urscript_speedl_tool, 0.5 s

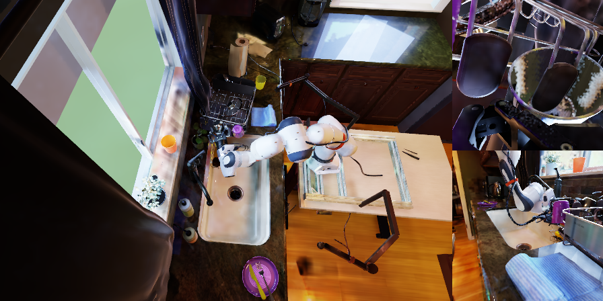R -53 1310 870, -22 -14 97, -92 35 -16, 85. Camera 1428, 0 89 47, 100 0 0

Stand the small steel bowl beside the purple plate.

speedl(in_tool([0.000, 0.000, -0.001, 0.00, 0.00, 0.00]), a=5)
rq_move(150)
